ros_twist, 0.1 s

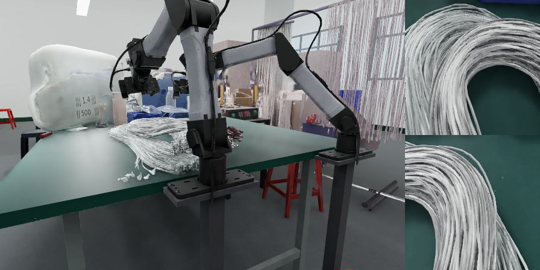R 517 93 180, 86 0 -52, -7 -99 -12, 94. L 514 293 195, 86 -12 -49, -7 -99 13, 93. Camera -438 527 229, 86 -47 -20, -48 -88 0

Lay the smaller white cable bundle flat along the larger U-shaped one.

finished: true
